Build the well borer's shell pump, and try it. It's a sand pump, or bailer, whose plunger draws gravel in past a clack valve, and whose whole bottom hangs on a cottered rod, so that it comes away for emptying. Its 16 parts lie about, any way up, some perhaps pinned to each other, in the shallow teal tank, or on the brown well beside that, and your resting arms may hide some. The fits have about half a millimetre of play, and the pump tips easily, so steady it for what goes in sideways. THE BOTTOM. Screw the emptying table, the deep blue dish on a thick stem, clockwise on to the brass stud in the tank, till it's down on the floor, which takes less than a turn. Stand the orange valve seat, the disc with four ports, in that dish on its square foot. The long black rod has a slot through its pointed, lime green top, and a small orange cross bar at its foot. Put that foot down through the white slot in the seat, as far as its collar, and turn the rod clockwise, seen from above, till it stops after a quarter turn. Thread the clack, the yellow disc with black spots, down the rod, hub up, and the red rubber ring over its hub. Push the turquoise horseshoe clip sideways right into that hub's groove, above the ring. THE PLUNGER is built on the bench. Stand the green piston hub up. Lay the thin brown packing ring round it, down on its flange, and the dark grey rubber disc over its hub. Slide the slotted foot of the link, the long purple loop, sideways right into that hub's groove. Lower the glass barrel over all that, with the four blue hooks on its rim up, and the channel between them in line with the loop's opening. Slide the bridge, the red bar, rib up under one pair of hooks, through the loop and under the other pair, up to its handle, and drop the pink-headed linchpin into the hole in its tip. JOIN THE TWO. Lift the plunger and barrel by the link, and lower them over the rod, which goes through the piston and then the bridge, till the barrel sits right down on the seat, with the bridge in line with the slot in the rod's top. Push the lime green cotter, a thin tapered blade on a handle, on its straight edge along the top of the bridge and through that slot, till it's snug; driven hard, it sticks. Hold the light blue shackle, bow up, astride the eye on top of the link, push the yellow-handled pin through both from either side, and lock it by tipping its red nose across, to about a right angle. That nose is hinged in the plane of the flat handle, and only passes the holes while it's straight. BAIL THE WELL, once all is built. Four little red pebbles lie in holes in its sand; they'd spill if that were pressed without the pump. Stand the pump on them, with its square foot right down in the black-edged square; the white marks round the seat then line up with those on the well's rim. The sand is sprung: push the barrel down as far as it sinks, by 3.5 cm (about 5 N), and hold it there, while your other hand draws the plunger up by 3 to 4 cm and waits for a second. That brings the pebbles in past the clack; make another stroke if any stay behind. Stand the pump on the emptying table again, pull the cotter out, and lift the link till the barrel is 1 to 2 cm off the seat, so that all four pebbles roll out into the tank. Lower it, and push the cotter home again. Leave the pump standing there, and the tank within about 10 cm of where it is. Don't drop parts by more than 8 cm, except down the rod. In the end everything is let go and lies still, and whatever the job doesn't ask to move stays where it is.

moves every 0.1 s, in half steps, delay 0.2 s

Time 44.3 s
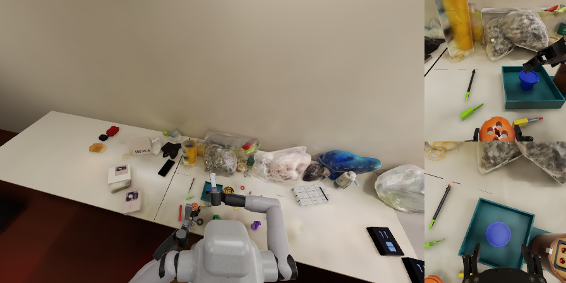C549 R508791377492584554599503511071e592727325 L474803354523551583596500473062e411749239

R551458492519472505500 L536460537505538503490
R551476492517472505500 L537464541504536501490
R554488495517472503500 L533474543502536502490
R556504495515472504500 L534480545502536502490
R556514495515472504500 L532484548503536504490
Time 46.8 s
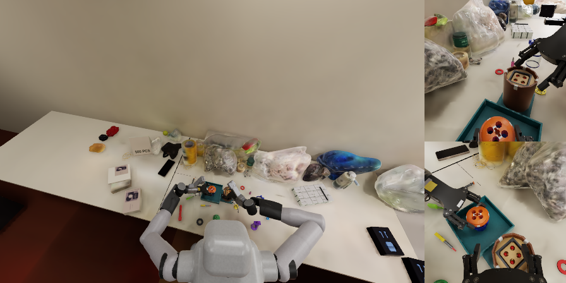C549 R531786374454564562581500559071e630715302 L506801384584550523527499404062e421753294

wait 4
L500504498
L500510498500502502490
L500512498
L500508500
L500506500
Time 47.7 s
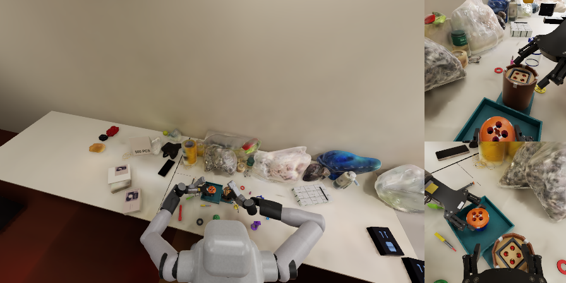C549 R531786374454564562581500559071e630715302 L506803383584550522526500403062e421753294

L500508500
L500506500
hold
hold
hold
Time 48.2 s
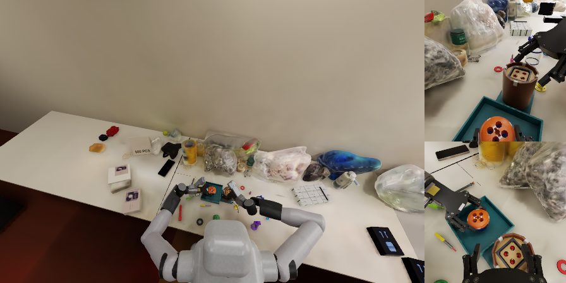C549 R531786374454564562581500559071e630715302 L506804383584550522525500403062e422753294

L500502500500500502514
L500502500500500502510
L500500500500500500507
hold
hold
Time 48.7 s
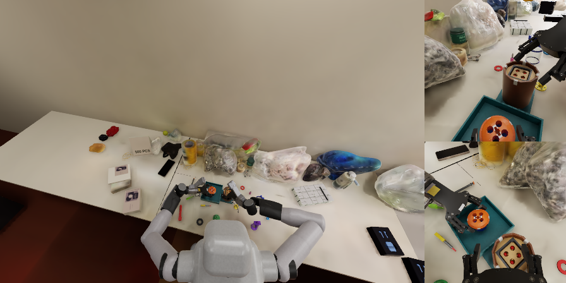C549 R531786374454564562581500559071e630715302 L506804383583551522526500403070e421753294

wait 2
L487492496
L474484492
L454474489
L443468485
L460480492
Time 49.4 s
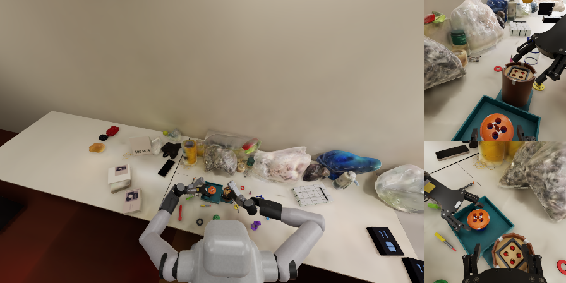C549 R531786374454564562581500559071e630715302 L501801382584550522525500403070e419752293

L485496496
hold
hold
hold
hold
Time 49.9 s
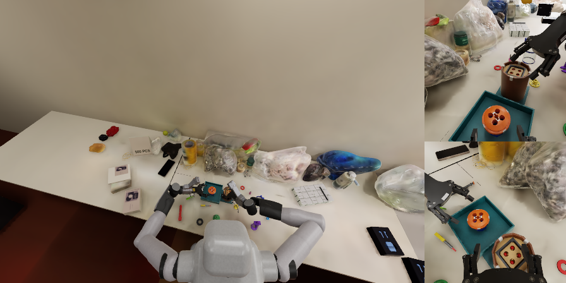C549 R531786374454564562581500559071e630715302 L496798381583551522525500403070e415749291

L496502503503506504460
L493502505507512507460
L486502514514520514461
L482504515517526518480
L481502519519526517492
L481504519519526517500
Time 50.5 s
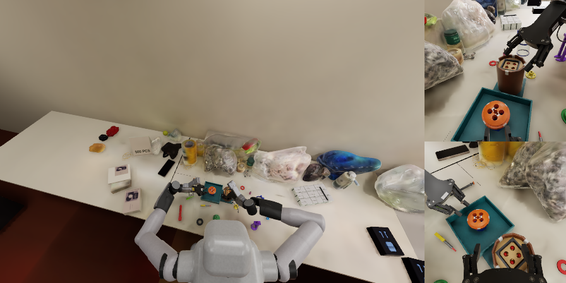C549 R531786374454564562581500559071e630715302 L494799382581556515511510401020e416747295

L483504519519528517500
L483502519519528517500
L483502519517528518500e511464543
L483504519517528519500e509462543
L479504520520528521500
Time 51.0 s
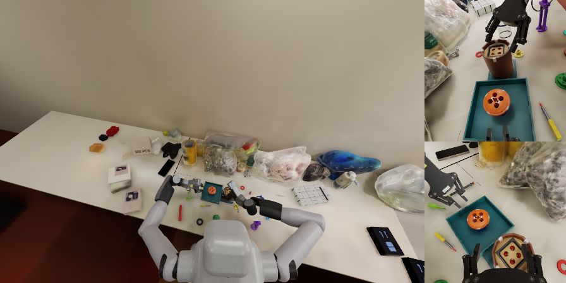C549 R531786374454564562581500559071e630715302 L489801385574567505483526405019e420742304

L481504519519528517500
L481504517519528517500
L482504517519528517500e513466530
L482502517519528517500e511462531
L479504518518528521500
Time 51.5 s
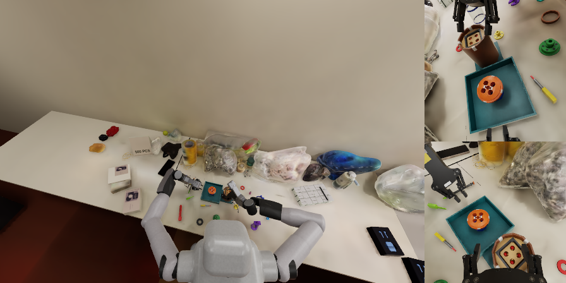C549 R531786374454564562581500559071e630715302 L484803389563578499454536419019e423736312

L481504517517528519500
L482502517519528517500
L481502517519528517500
L482502517519528517500e511470518
L485502519519528517500e509468519
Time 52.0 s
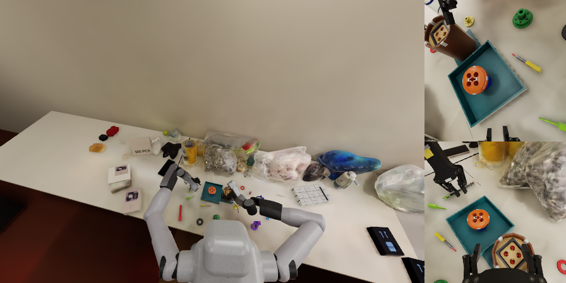C549 R531786374454564562581500559071e630715302 L478804393548588499429538441019e427729318

L476504516518528521500
L480504515517528519500
L484504515519528517500
L486502514519530517500
L486502514517530518500
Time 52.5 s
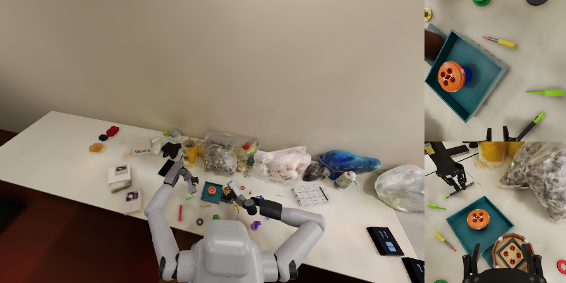C549 R531786374454564562581500559071e630715302 L473806397533594505411532467019e428725321

L484502515517528518500
L488502514517528518500
L484502513517530518500
L484502513517530516500e490478502
L491502506509516509500e492476503
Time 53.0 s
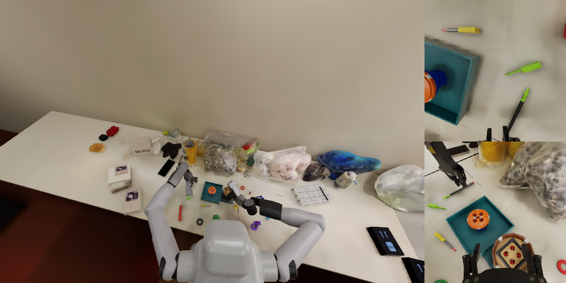C549 R531786374454564562581500559071e630715302 L468807401519597514402519497019e428723321

L487500508510514511500
L485500510512518512500
L489502508510518511500
L489502508510516511500
L487502508512516510500e494478501
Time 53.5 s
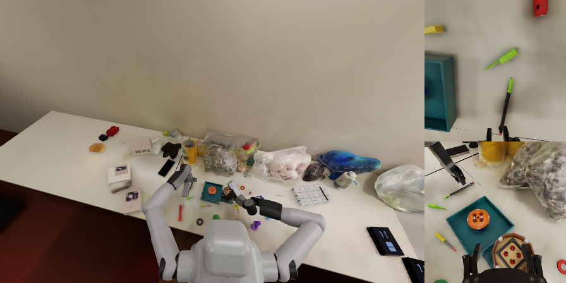C549 R531786374454564562581500559071e630715302 L465808403512597521402509515019e426719322

L489502508512518510500e492474501
L487500506508514511500
L494498503503506504500
hold
hold
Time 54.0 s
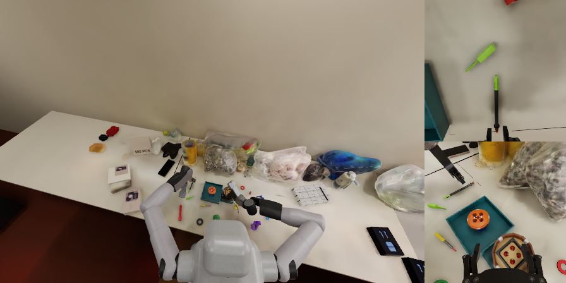C549 R531786374454564562581500559071e630715302 L463808405508596527404501527019e425716322

hold
hold
L501512504
L501524508
L505540507
L506548509
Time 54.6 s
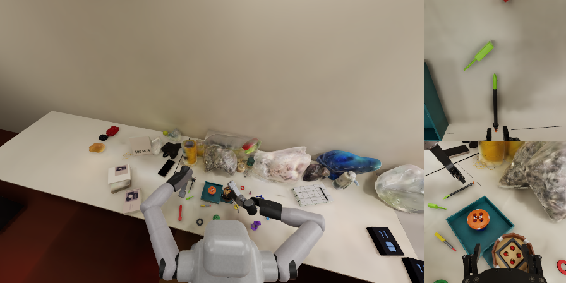C549 R531786374454564562581500559071e630715302 L463810406508596527404500527019e427717322

L505542507
L503532506
L503520504500500502491
L502514500500500502491
L502508500500500500484
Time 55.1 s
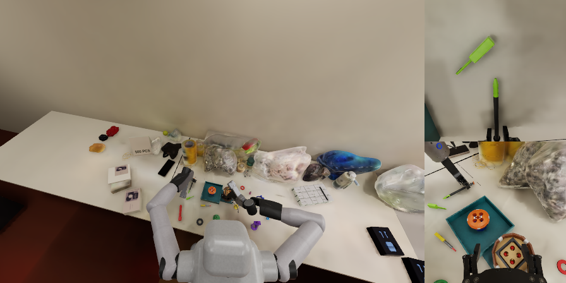C549 R531786374454564562581500559071e630715302 L463818408508596527404500527017e432720324

L502504500500500500489
L502502498500500500493e503492504
L502502498500500500493
L502502498500502500493
L504486497
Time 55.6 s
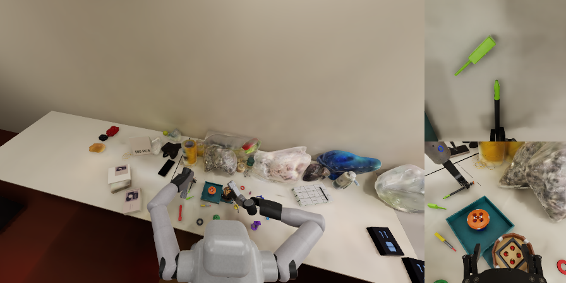C549 R531786374454564562581500559071e630715302 L463819408507596528403500526008e432720324

L504472497
L500444502
L498426502
L501448504
L501480504
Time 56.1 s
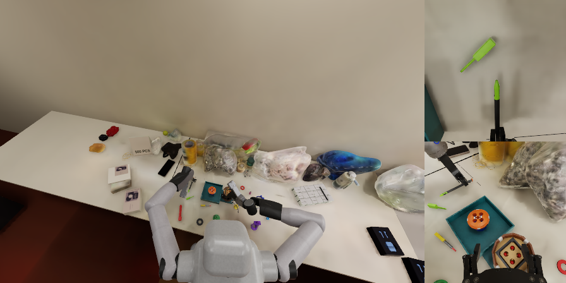C549 R531786374454564562581500559071e630715302 L464810407508596527404500527008e430717324

hold
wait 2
R502498477500498500500 L502496498495494495493
R505498455500496498500 L506490497492488491493
R506502434500492498500 L508486499492484485493
R507504428500490500500 L514486496491482481493
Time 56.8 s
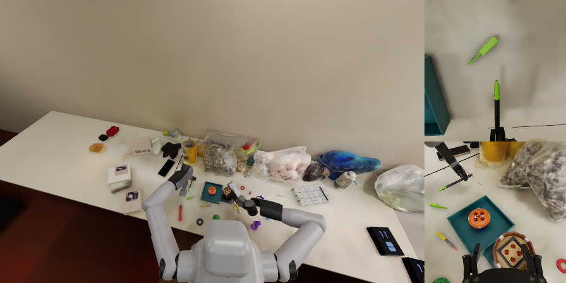C549 R531786370454564561580499560071e631715300 L464807407510596525403504523008e428715324

R508506436498494500500 L508490497492482485493
R500526447500496502500 L507490495489480484493e503492504
R490544453503496504500 L513488492484476478493e503492504
R486568462503498506500 L507488495487476482493
R480574477507500507500e481556509 L509492494489480484493
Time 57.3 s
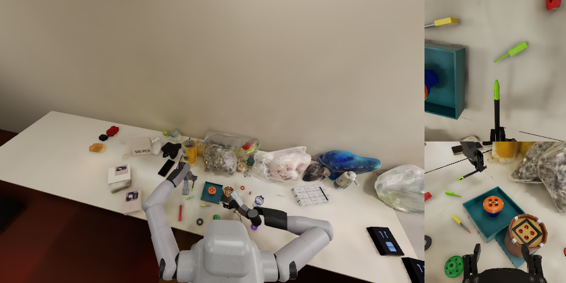C549 R531790357450562560576499565071e634717294 L468804405524596517403523504008e428715323

R481574483505502505500e479558509 L509496494490482485493
R480560489510510513500 L511494492487478484493
R480548499519516519500 L515492490487476480493
R488538490508508511500 L515492490486474478493
R494524487 L513494490484472478493
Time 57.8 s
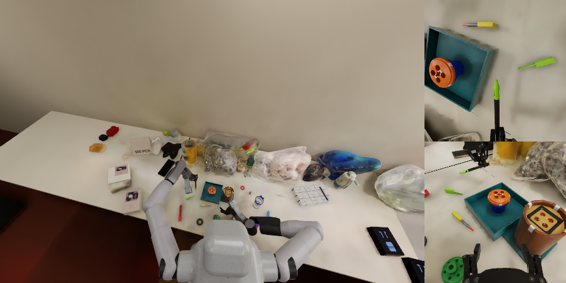C549 R527802356448547572581499559071e630727296 L473801402536592512409538482008e427716323

R498502498 L515494490484472476493e491500493
L515494490484474476493e489502492
L510496488483474481493
L516494487482474479493
L516494487484474478493
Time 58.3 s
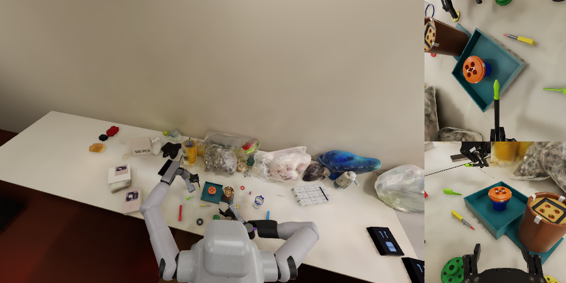C549 R527805354448547571581500559071e628731296 L478799400553584510427551455008e424717320

L516494487484474478493
L518494485484474478493
L518494485484474476493
L518494485482474477493
L516496485482474479493
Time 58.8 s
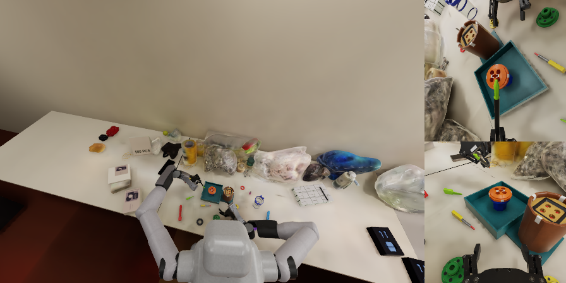C549 R526805354448547571581500559071e628732296 L483796397567573513453556432008e419720316

L518494485484474478493
L518494485484474476493
L519494483482474477493
L520494485482474477493
L520492485484474476493
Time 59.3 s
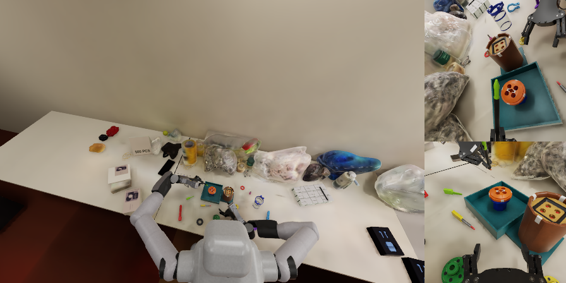C549 R526805354448547571581500559071e628732296 L488794394577560521483551416008e413723310

L518494483484474478493
L518494483482474477493
L519494483482476477493
L519496483482476479493
L520494485482474477493e487520468
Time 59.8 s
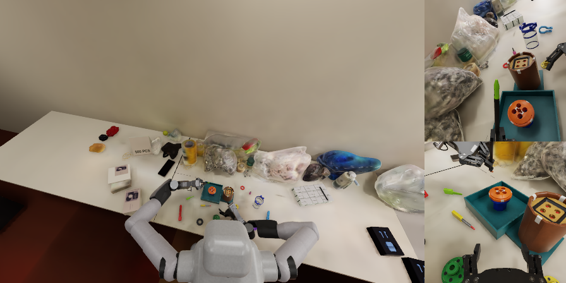C549 R526805354448547571581500559071e628732296 L493791391582546533514539409008e408726303

L519494483484474476493e487522468
L519496483484474476493
L521496482482474477493
L521496482482476477493
L521498482482476477493
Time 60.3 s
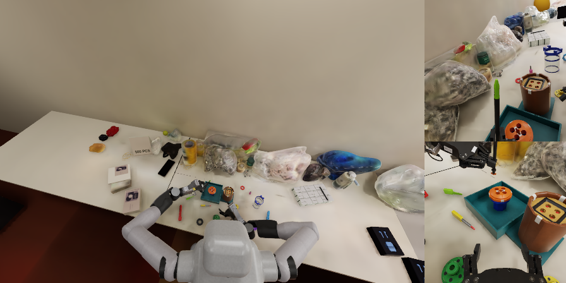C549 R526805354448547571581500559071e628732296 L498788389581534548544519412008e405730296

L522500484482474479493
L526500484482474479493
L528500483482476479493
L520504487490486487493
L518506489492490489493
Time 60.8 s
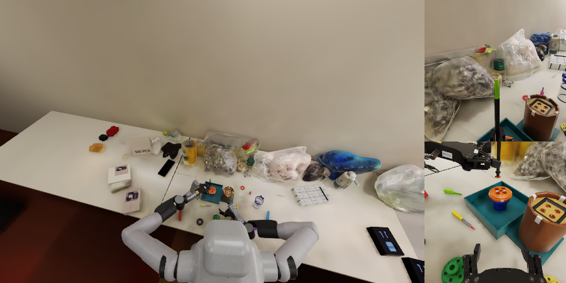C549 R526805354448547571581500559071e628732296 L502787386574526562565496424008e405734292

L515504494490488487493
L515510492493494493493
L507514495
L502516498
L500520498
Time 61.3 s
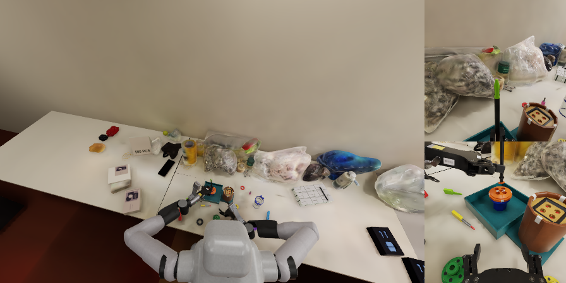C549 R526805354448547571581500559071e628732296 L505788385571525566570488429008e406737292

L502516498
L502510498
L502506498
L502504498e503508495
L502504498
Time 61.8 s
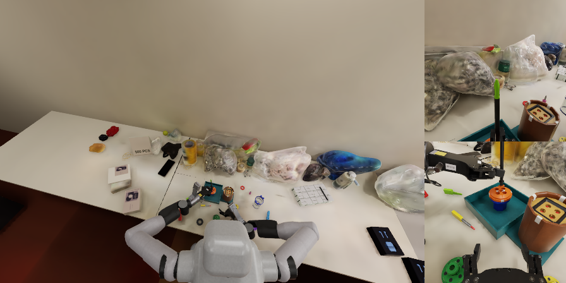C549 R526805354448547571581500559071e628732296 L505790385571525566570488429008e407738292

hold
hold
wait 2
L498506500500496500493
L498512498500492500493
L502512498
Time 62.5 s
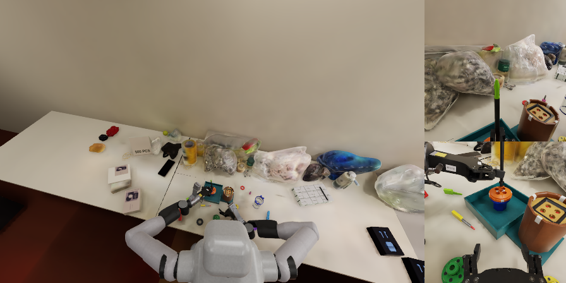C549 R526805354448547571581500559071e628732296 L505791385570525567571488430008e407739291

L503510495
L500508498
L498508500
L500506500
L500506500
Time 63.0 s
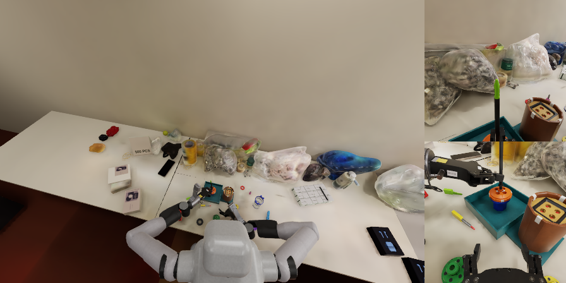C549 R526805354448547571581500559071e628732296 L505794385569525568572488432008e408740291

L500508498
L500510498
L498510498
L498508498
L498508498
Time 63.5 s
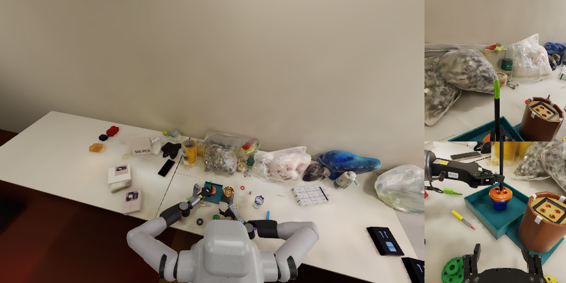C549 R526805354448547571581500559071e628732296 L505794385569524568572488432008e408740291

L498508498
L498508498
L498506498
hold
hold
L502500500505500503493
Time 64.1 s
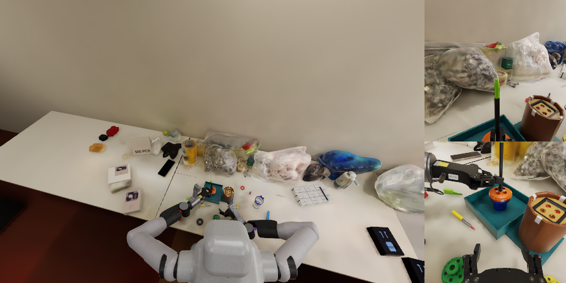C549 R526805354448547571581500559071e628732296 L505795385569525568572488432008e408741291

L504502497509500509493
L504504497509500509493
L504504497509500509493
L502506498507500507493
L502508498505500505493
L502504500
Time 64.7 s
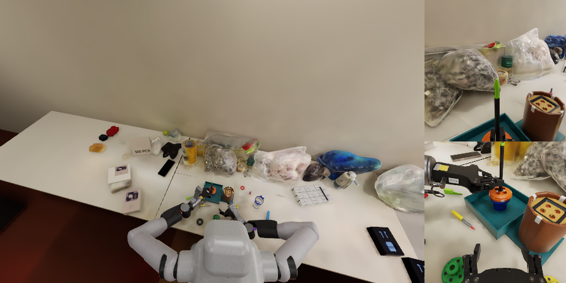C549 R526805354448547571581500559071e628732296 L505796384567525570573498431008e409741291

hold
hold
hold
R500478498496502499500
R502454498493504495500
R509418521488496490500
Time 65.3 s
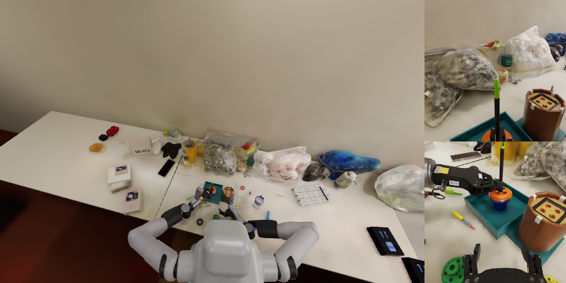C549 R526805353449549570581500559071e629729296 L506797384567525570573499431008e409741291

R516400538482488487500
R526398571490480489500
R528416585492470491500
R539448593494472491500
R539464591501478494500e499482508
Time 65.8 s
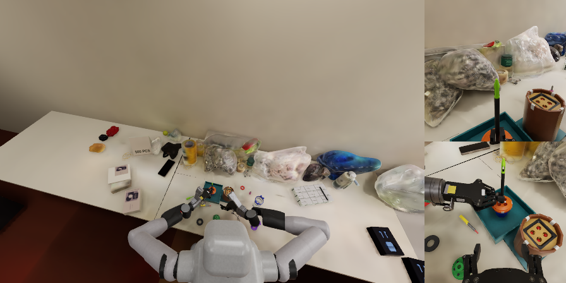C549 R529787360444565551570504572071e634717295 L506797384567525570573500431008e409742291

R532482570501482494500e494496511
R522502549502486498500
R516514538504490501500
R517520530502492502500
R513522520502494500500
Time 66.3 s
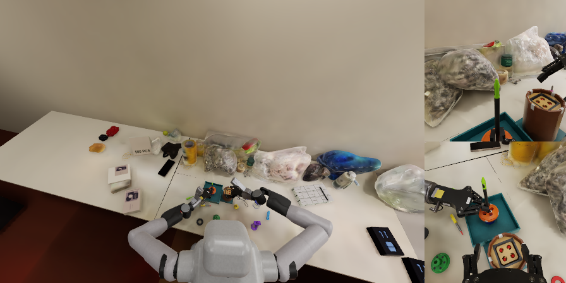C549 R535783376437566542556501583071e633713297 L506797384567525570573500431008e409742291

R511518518502496500500
R508516513500496500500
R510514513502496500500
R508514511
R508516511500496500500
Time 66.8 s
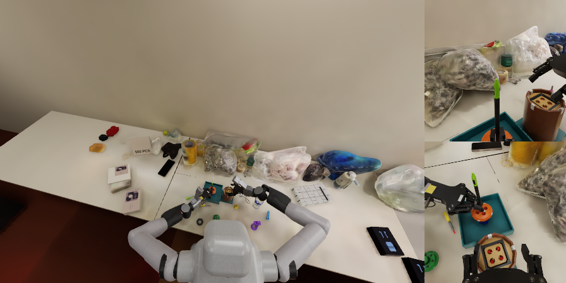C549 R537786380434564540552500585071e632714299 L506797384567525570573500431008e409742291

R508514509
R507510507
R504506501
R502504500
R502504500
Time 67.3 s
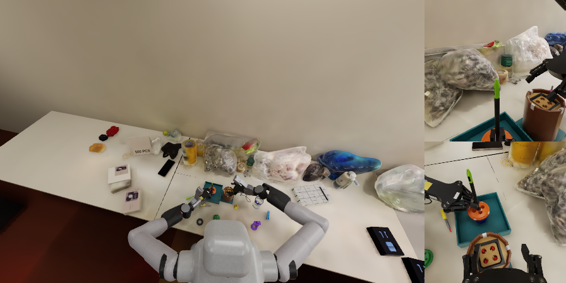C549 R537788382434564539550500586071e631715300 L506797384567525570573500431008e409742291

R502504500
R502504500
R502504500
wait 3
L500500500500500500527
L500500500500500500527
L500500500500500500522
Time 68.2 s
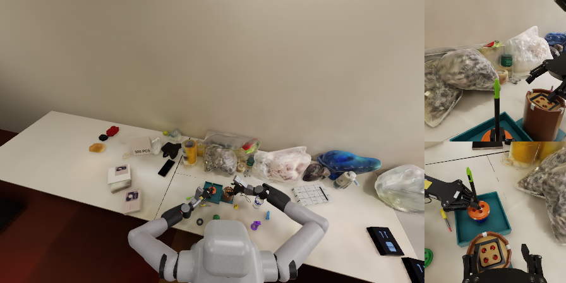C549 R538789382434564538550500586071e631715301 L506797384567525570573500431012e409742291

L500500500500500500505
hold
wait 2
L500494502500484500500
L498486502500470500500
L509484492500468498500
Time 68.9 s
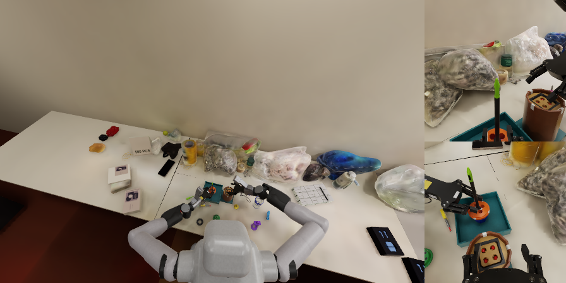C549 R538789382434564538550500586071e631715301 L504797385562525574577501436034e410743291

L510484496500468498500
L510484496498468498500
L508482497498466498500
L508482497500466498500
L510482496500468498500
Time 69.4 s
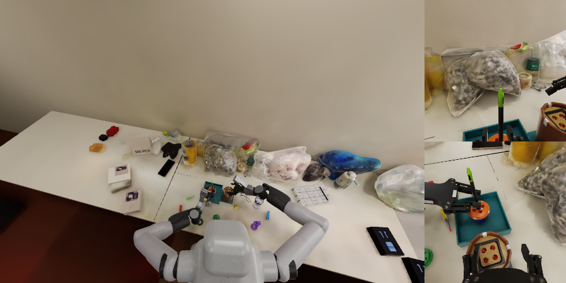C549 R538789382434564538550500586071e631715301 L504793386535526590593501463034e416749292

L508484499500468498500
L506482499500466498500e561548498
L504486499498466498500e568550493
L502488500498466498500
L502488502500464498500
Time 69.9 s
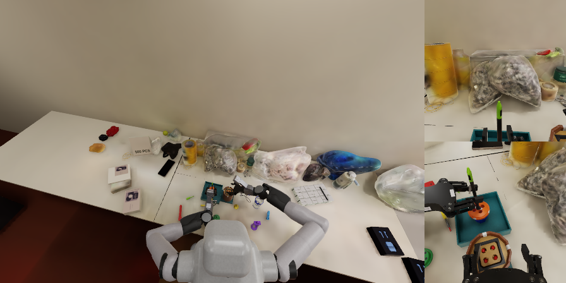C549 R538789382434564538550500586071e631715301 L504788386506525597600500494034e429759292

L502486502500464498500e587544484
L502488500498466498500e593544471
L497494496496464499500
L500498498498478498500
L501512496495492497500
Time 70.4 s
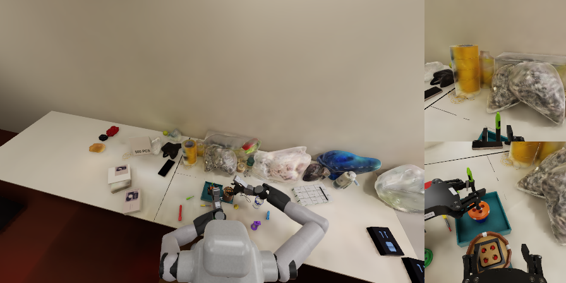C549 R538789382434564538550500586071e631715301 L504782387475523594597501525034e447768290

L494508499
L496502501
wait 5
L498502502
L498502502500500500466e509508482
L500500500500500500466e509508480
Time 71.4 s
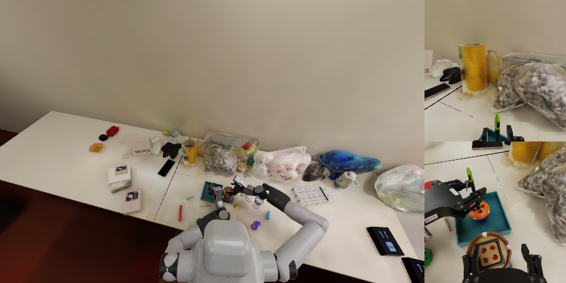C549 R538789382434564538550500586071e631715301 L504784386472526593596500529034e454771286

L501506496500500498479
L502500500500500500493
L500500500500502500493
L500500500500500500493
L502500500500514500493
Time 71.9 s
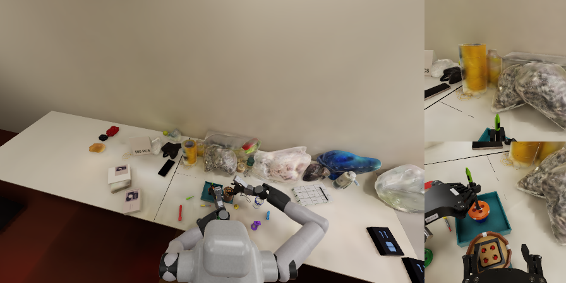C549 R538789382434564538550500586071e631715301 L504784386472526593596500529008e454771284

L502500502500526500493
L500500500500532500493e443500463
L502500498500532500493e445498460
L499500496500530498493
L500500498500532500493
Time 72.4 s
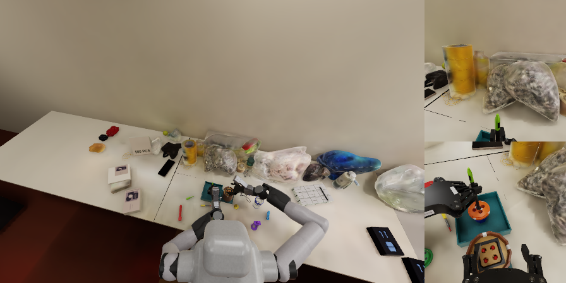C549 R538789382434564538550500586071e631715301 L505784387492525596600500508008e444770281

L500500498500532502493
L500500498500532500493
L500500498500532500493
L500500498500532502493
L500500498500532502493
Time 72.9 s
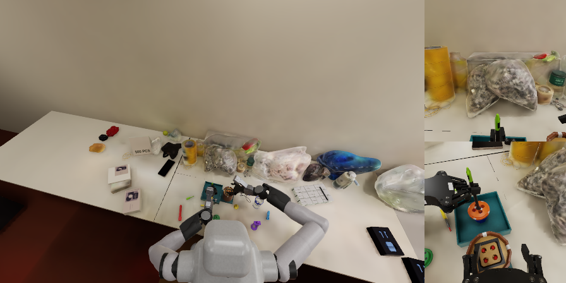C549 R538789382434564538550500586071e631715301 L505784387521525594598499479008e428764278

L500500498500530502493
L500500498500530502493e461470496
L500500500500532500493
L498502500500532500493
L498502500500532502493
